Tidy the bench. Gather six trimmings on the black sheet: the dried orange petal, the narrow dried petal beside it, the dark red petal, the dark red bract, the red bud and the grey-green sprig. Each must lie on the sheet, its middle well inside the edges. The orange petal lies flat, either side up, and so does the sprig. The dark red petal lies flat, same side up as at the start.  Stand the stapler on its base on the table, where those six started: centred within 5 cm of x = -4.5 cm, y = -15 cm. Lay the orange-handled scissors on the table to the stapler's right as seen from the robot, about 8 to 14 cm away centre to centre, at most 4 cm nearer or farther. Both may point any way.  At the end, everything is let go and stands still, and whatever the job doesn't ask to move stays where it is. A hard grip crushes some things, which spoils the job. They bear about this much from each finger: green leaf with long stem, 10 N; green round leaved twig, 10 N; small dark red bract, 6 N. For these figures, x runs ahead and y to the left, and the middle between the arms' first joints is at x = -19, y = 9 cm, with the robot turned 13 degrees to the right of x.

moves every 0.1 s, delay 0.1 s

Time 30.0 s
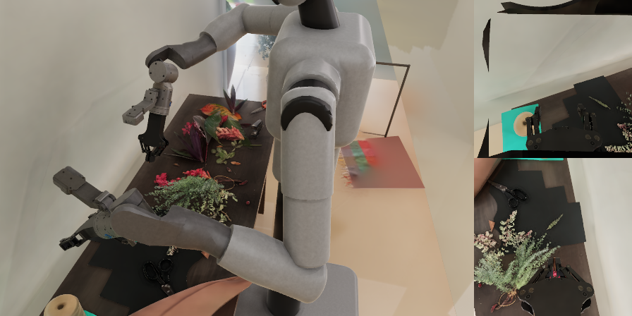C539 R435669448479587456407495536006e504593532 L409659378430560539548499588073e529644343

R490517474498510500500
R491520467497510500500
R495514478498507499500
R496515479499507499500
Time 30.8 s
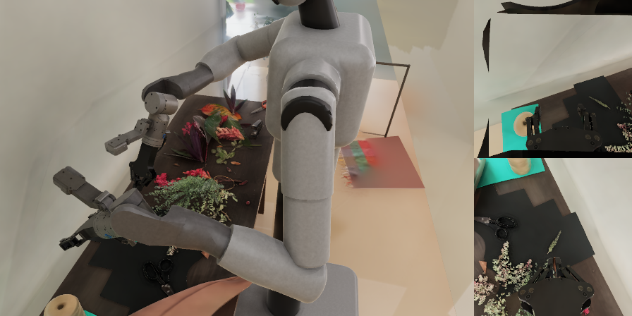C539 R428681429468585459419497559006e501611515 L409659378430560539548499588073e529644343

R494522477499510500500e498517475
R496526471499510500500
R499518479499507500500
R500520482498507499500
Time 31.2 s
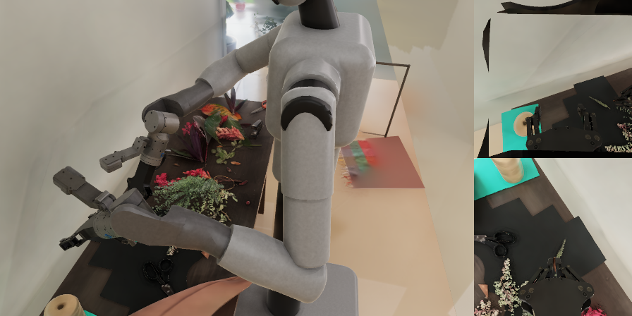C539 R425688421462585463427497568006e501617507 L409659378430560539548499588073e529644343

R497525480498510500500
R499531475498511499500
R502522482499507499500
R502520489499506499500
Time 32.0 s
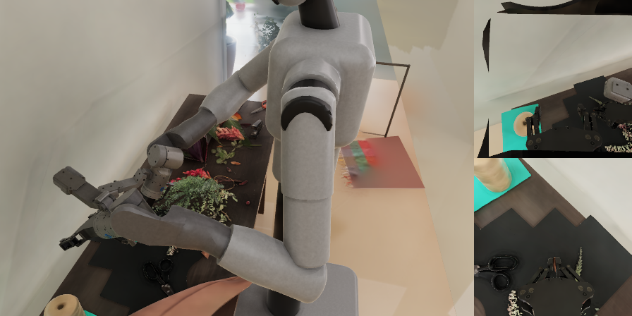C539 R423705410454583468443500582006e503626490 L409659378430560539548499588073e529644343

R502511496
R501510498
R502510499
R502509499
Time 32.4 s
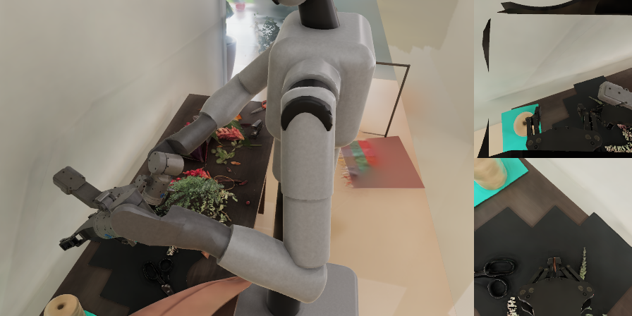C539 R423708409455584469444500583006e504626487 L409659378430560539548499588073e529644343

R502509498
R502509498
R502508498
R502506498
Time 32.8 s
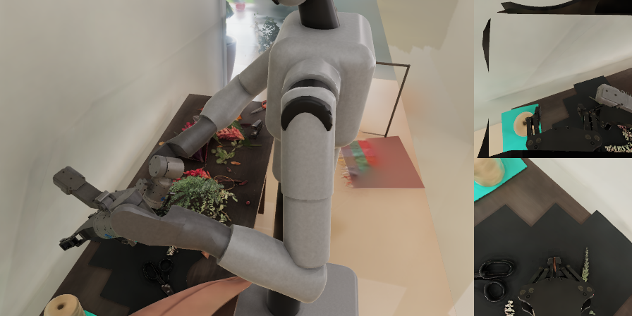C539 R423711409455584469444500583006e504627485 L409659378430560539548499588073e529644343

R502503499
R502502499
R502502499
R502502499
R502502499
hold
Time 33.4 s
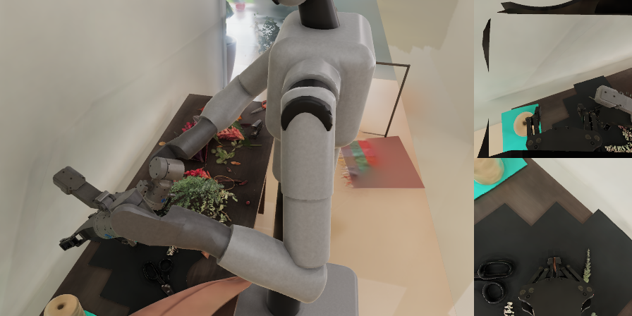C539 R423712409455584470444500583006e504627484 L409659378430560539548499588073e529644343

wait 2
R500502500
R500503500
R500501500500500500514
R500499500500500500509
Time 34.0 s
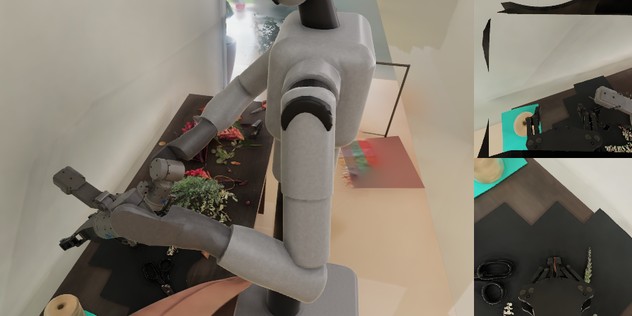C539 R423712409455584469444500583008e504627484 L409659378430560539548499588073e529644343

R500497500500500500505
R500496501
R499488503
R499480505
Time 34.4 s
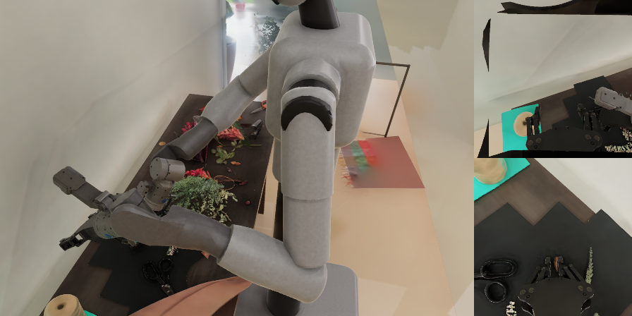C539 R424711408455584469443500582015e504627486 L409659378430560539548499588073e529644343

R498467510500502501500
R499460516500503500500
R501455526499506499500
R502453534499508499500
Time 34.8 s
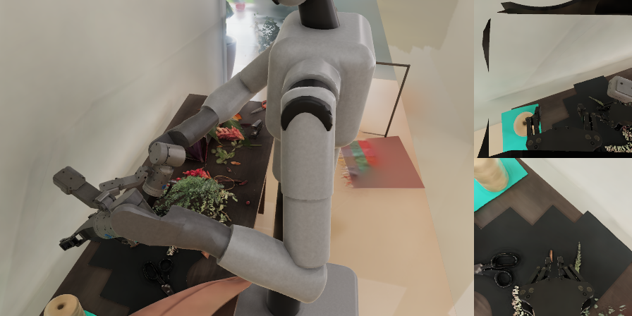C539 R425696414455585472447500585015e506627495 L409659378430560539548499588073e529644343

R506457541500509499510e510500534
R508460543500510499510e511498534
R507468541501508499507
R507476534500506499500
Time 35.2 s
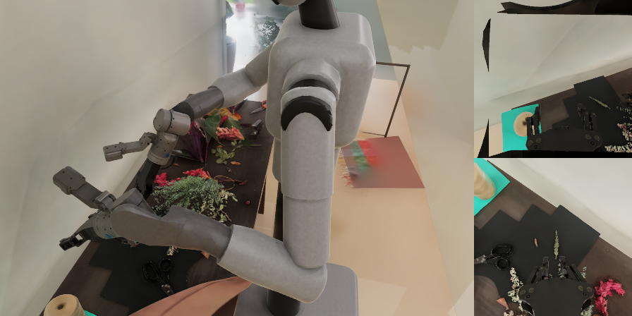C539 R428681430454586478459501591023e510627506 L409659378430560539548499588073e529644343

R509482532500506499500
R505488523500504500500e502490522
R507493524500504500500e501486526
R508492533501505500500
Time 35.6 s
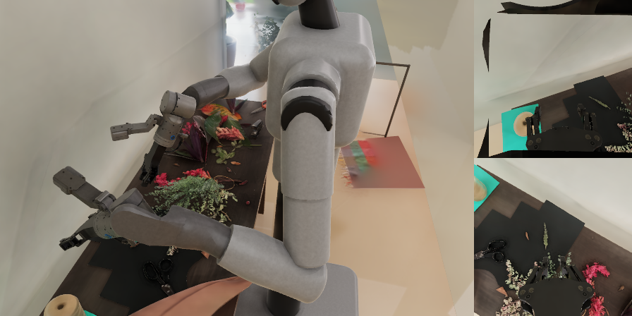C539 R432676440454586480465503594023e514626515 L409659378430560539548499588073e529644343

R511492537501506499500
R508495524501505499500
R510498524501505500500e507488522
R514500529500505499500e511485528
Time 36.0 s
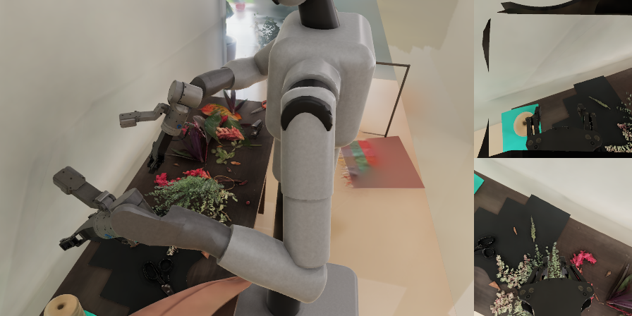C539 R436674451454587484473503596023e518623523 L409659378430560539548499588073e529644343

R514500538501505499500
R510499524501504500500
R513501522500505499500
R518503526500505499500
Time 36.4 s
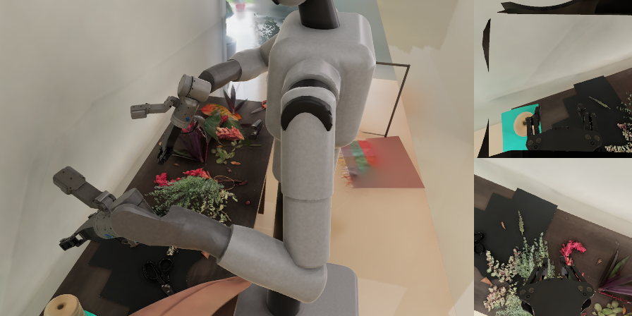C539 R441675462454588487479503598023e524619532 L409659378430560539548499588073e529644343

R520505534501506499500e522488524
R514503522501504499500e513488517
R515503521501504499500
R519504525500505499500
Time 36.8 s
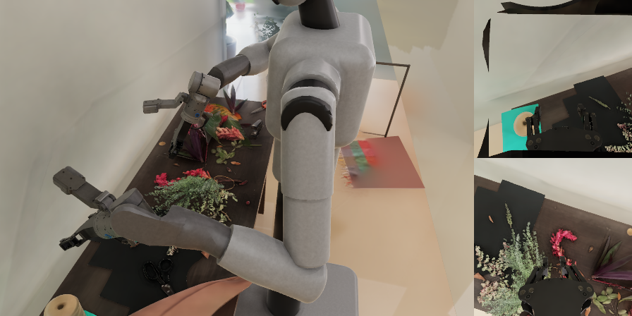C539 R448676472454588491486502599023e531616539 L409659378430560539548499588073e529644343

R524508530500506498500
R516505520501504499500
R518505518501504499500
R523507522500506499500
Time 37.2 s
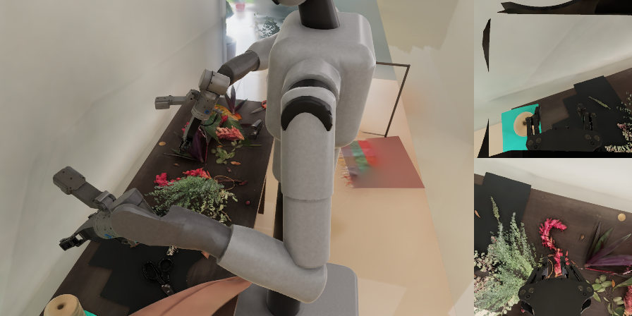C539 R455679481455589494492502600023e539613544 L409659378430560539548499588073e529644343

R527510527500506498500
R519507518501504499500
R519508516501504499500
R525510518500505499500
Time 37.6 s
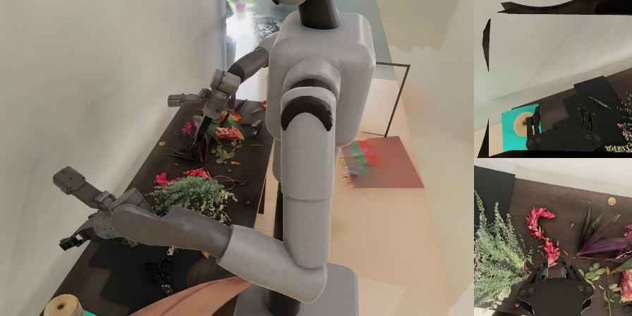C539 R464682488456590498500502600023e548609548 L409659378430560539548499588073e529644343

R531513522501506498500
R522509514501504498500
R522510512500504498500
R526513515500505498500
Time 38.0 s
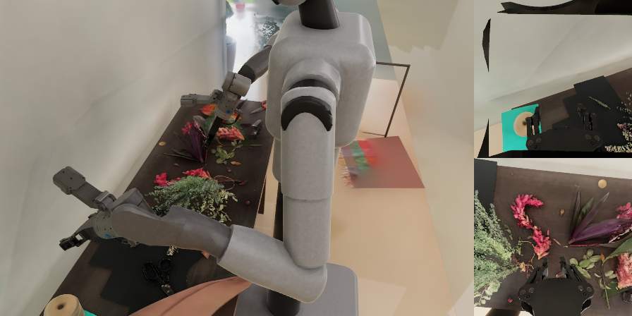C539 R473686495457590501507502600023e555604551 L409659378430560539548499588073e529644343

R533516518501506497500
R523511511500504498500
R523513510500504499500
R526516512501505499500
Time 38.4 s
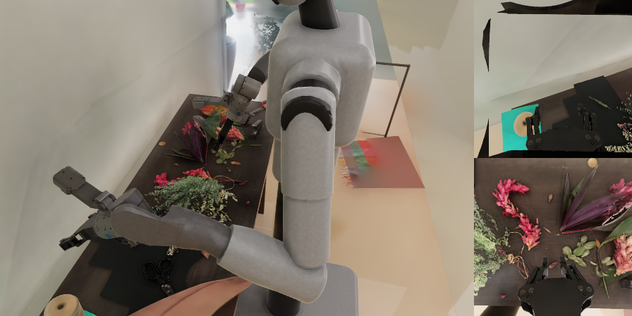C539 R482691500459591504514502599023e560600552 L409659378430560539548499588073e529644343

R533520513501505497500
R522513508500503498500
R519515507500504498500
R516517507500504499500
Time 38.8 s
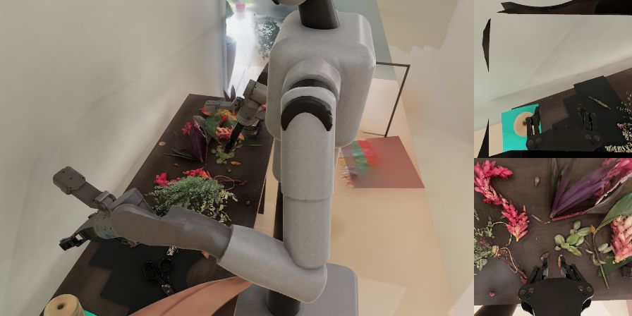C539 R491698504461592507521501598023e564598553 L409659378430560539548499588073e529644343

R517518506500503498500
R514514505501503498500
R509509504
R506508502
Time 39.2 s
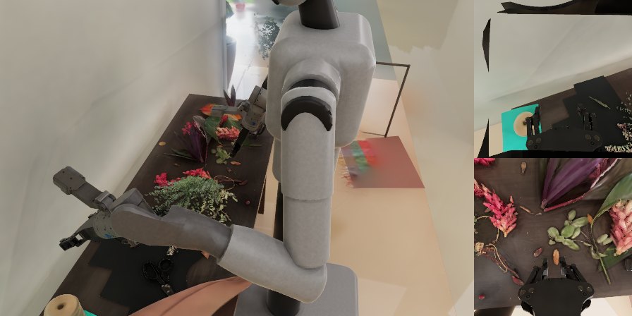C539 R497703506463593509524500597023e565599552 L409659378430560539548499588073e529644343

R504508502500501500500
R503508501
R502508500
R502507500
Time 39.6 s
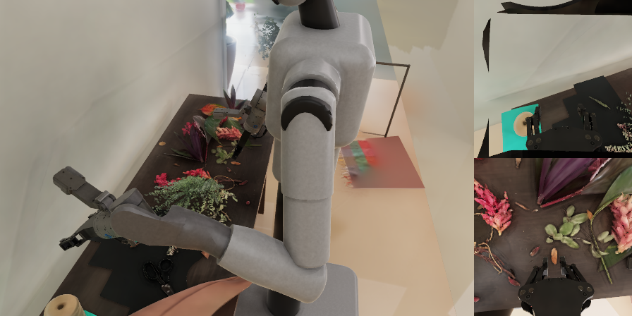C539 R497706506463592509525500597023e565600552 L409659378430560539548499588073e529644343

R503506500
R502506501
R502505501
R501502500
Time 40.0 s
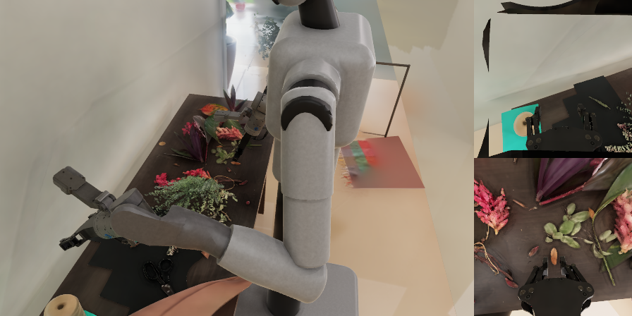C539 R498708506463592509525500597023e565601551 L409659378430560539548499588073e529644343

hold
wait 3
R499502501
R498505501
R498505502
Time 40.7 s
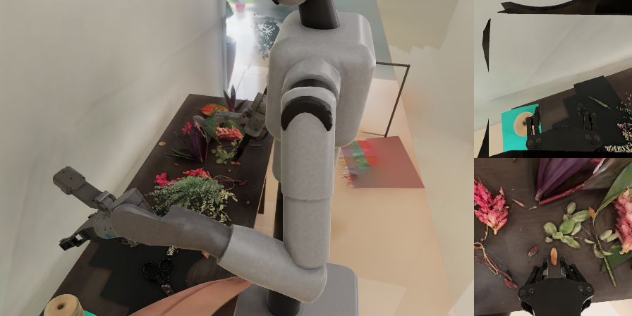C539 R498710507463593510526500597023e565602551 L409659378430560539548499588073e529644343

R498505501
R498506501500501499500
R498505500
R498504501
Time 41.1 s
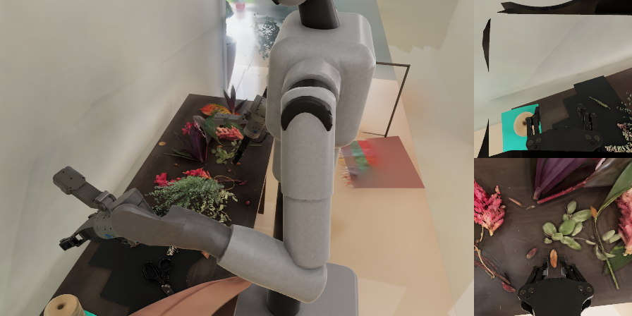C539 R498712507464593509526500596023e564603551 L409659378430560539548499588073e529644343

R498505502
R498505501
R499503500
R499502500
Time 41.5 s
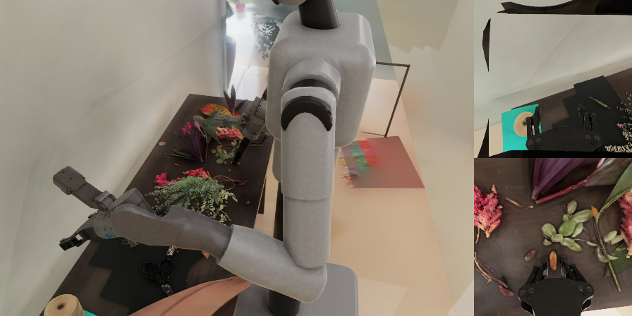C539 R498714507464593510526500596023e564604550 L409659378430560539548499588073e529644343

hold
R499502500
R499502500
R500502500
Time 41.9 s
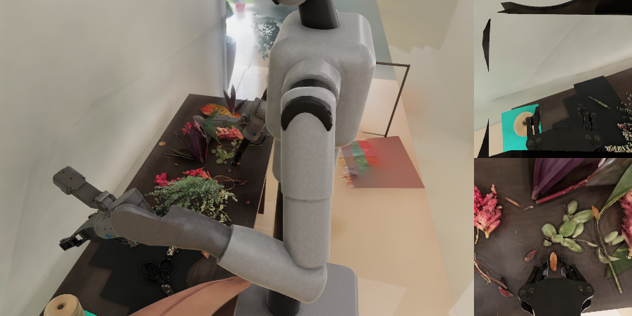C539 R497714507464593510526500596023e564605550 L409659378430560539548499588073e529644343

R500500500
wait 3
R500501500
R500502500
R500503500500500500485
R500504500500500500485
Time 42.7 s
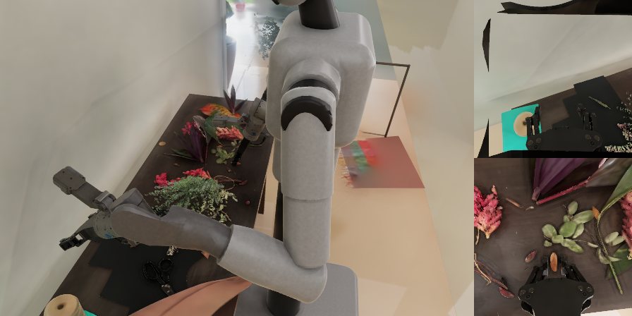C539 R497714507464593510526500596021e564605550 L409659378430560539548499588073e529644343

R500502500500500500490
hold
R501500500
R501499500
R501496500500500500505
R501493500
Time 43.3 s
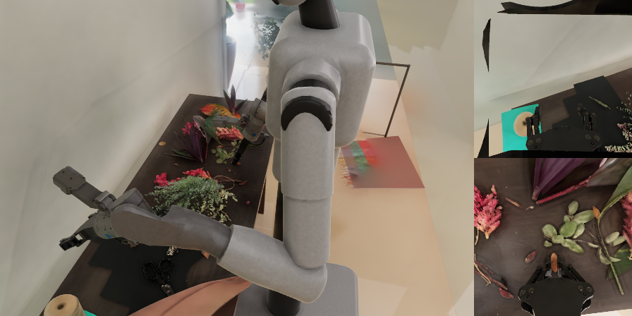C539 R497714507464593510526500596012e564604550 L409659378430560539548499588073e529644343

R500484501
R499476502
R496482502
R497493502
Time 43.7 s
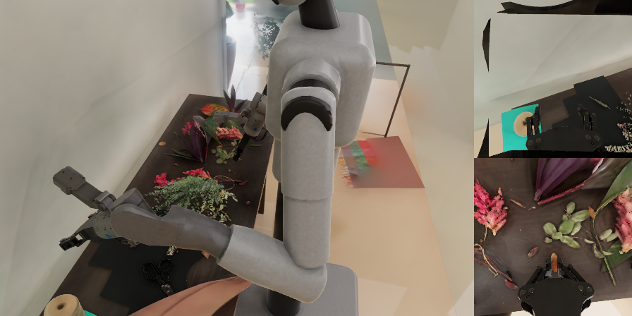C539 R498708507464593510526500596012e565601551 L409659378430560539548499588073e529644343

R498498502
R498499502
R498499501
R498499501
R499499501
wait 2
R491487497500498500500
R482475494500496500500
R469467490500494502500
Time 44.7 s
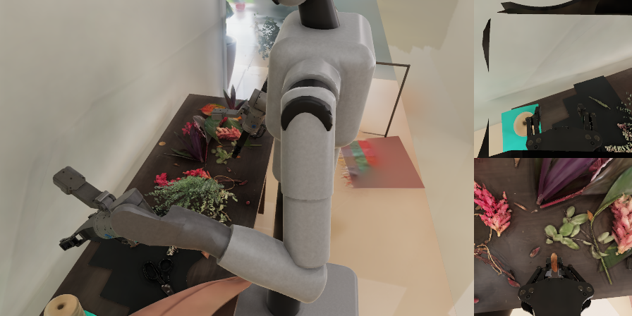C539 R496704506465593509524500597012e564600552 L409659378430560539548499588073e529644343

R464465487500492502500
R458465482499491502500
R455465479499491502500
R454466477500491502500
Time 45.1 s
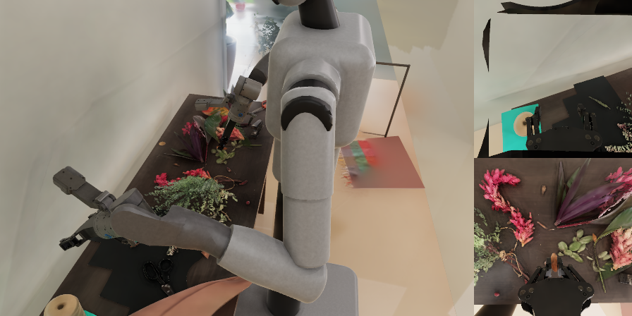C539 R482691501464593505513500599012e558601552 L409659378430560539548499588073e529644343

R455468476500491502500
R456469473499491502500
R458469472499491502500
R459469470499491502500
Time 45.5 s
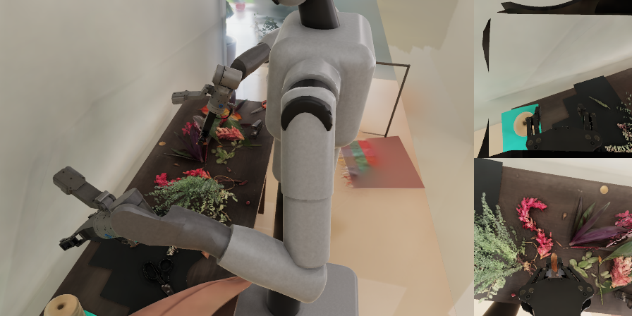C539 R466679491463593500500500600012e546608548 L409659378430560539548499588073e529644343

R460469468500491502500
R467474470500492501500
R472479472499493501500e462491489
R476484474500494501500e464485491
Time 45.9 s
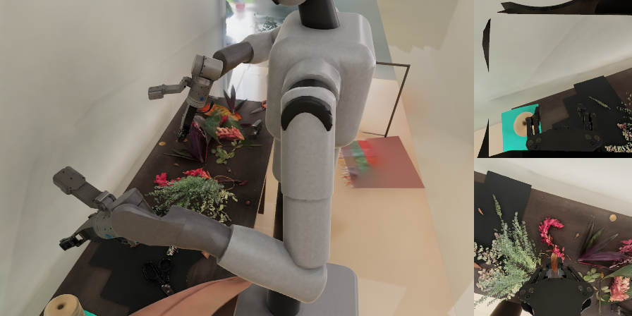C539 R452668479462592495488501599012e530611542 L409659378430560539548499588073e529644343

R477492473501494501500
R478501470500493501500
R480506470500493500500
R483511469499494499500e472493483
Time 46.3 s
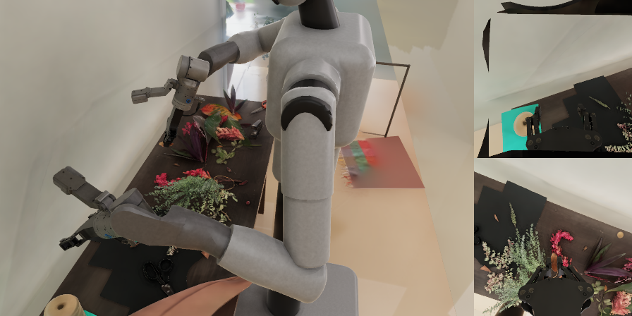C539 R442666467461592492478500598012e517608536 L409659378430560539548499588073e529644343

R484515468499494500500e473491483
R484516472501494501500
R487518470500494500500
R489520469500493499500
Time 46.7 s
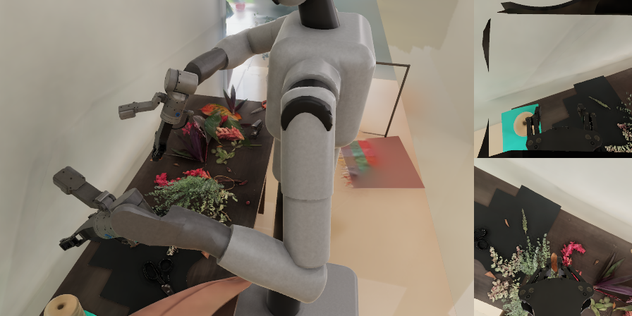C539 R435672455461591488470500595012e508608528 L409659378430560539548499588073e529644343

R491521469500493499500
R493522468500494499500
R494524469500494499500e485503476
R495524469500494499500e486501476
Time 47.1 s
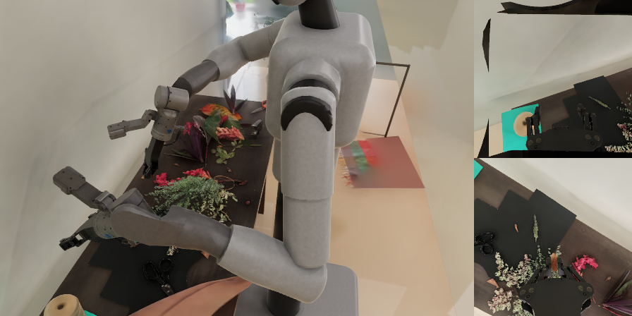C539 R431680442463592484461500592012e502611518 L409659378430560539548499588073e529644343

R494523472500494500500
R495525471500493500500
R496527472500494499500
R499529473500494499500
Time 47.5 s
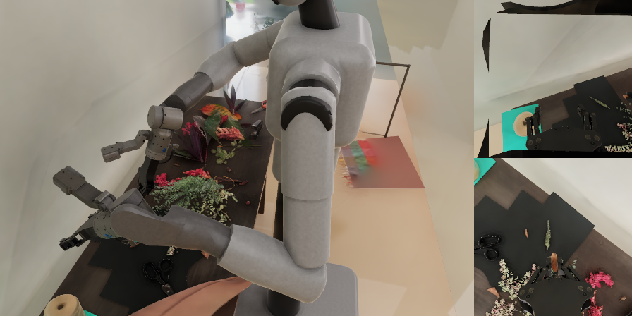C539 R428688433464591481454500589012e498611509 L409659378430560539548499588073e529644343

R499531475500494500500
R500531478500494499500
R502520487500497499500
R501518491500498500500
